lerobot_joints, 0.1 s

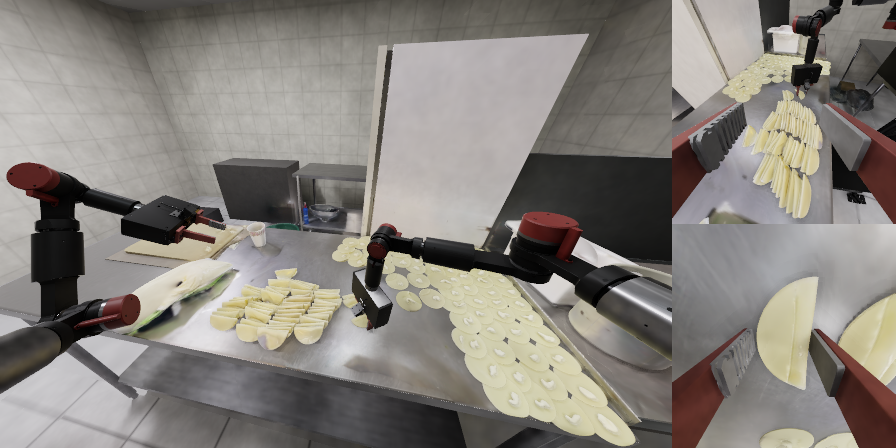R joints -4 94 -6 -58 88 82 -52, 475 -95 9, 3 2 -100, 92 40 3, 44. L joints -148 -69 81 -82 -87 117 42, 531 331 308, 11 -89 -43, -99 -13 1, 60. Torso joints 650. Base. Camera 100 2 583, 87 0 -50, 0 -100 0
{"right_j1.pos": -4.2, "right_j2.pos": 93.6, "right_j3.pos": -5.7, "right_j4.pos": -57.6, "right_j5.pos": 88.3, "right_j6.pos": 81.6, "right_j7.pos": -51.8, "right_grip.pos": 63, "left_j1.pos": -147.6, "left_j2.pos": -69.3, "left_j3.pos": 81.2, "left_j4.pos": -82.4, "left_j5.pos": -86.9, "left_j6.pos": 116.6, "left_j7.pos": 41.8, "left_grip.pos": 86, "t1.pos": 650.3, "forward.pos": 0.0, "left.pos": 0.0, "turn_left.pos": 0.0}

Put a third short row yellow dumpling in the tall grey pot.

{"right_j1.pos": -4.2, "right_j2.pos": 93.6, "right_j3.pos": -5.7, "right_j4.pos": -57.6, "right_j5.pos": 88.3, "right_j6.pos": 81.6, "right_j7.pos": -51.8, "right_grip.pos": 57, "left_j1.pos": -147.6, "left_j2.pos": -69.3, "left_j3.pos": 81.2, "left_j4.pos": -82.4, "left_j5.pos": -86.9, "left_j6.pos": 116.6, "left_j7.pos": 41.8, "left_grip.pos": 86, "t1.pos": 650.3, "forward.pos": 0.0, "left.pos": 0.0, "turn_left.pos": 0.0}
